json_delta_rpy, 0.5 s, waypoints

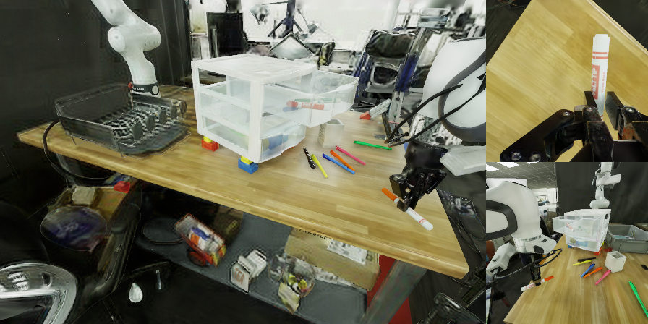R 367 -11 67, -9 2 -100, 21 98 0, 13. Camera 180 530 445, 74 -39 -54, -46 -89 1

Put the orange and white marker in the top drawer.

{"arm": {"position": {"x": 69.9, "y": -4.0, "z": 171.1}, "rotation": {"roll": 0.5, "pitch": -1.1, "yaw": 31.8}, "grip": 0.00}}
